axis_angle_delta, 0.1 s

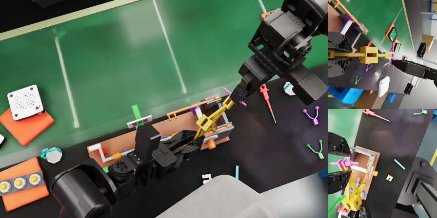R 354 -236 319, -12 17 -98, -32 92 20, 27. L 304 -111 262, 22 -87 -43, -87 -38 31, 8. Camera 153 38 1142, 28 -9 -96, -32 -95 0

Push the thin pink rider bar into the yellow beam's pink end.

right position: 0.2 -0.3 1.3; rotation: -0.01 0.40 -0.92 0.2; gripper: 2.8
left rotation: -0.47 0.44 -0.77 0.1; gripper: 0.0
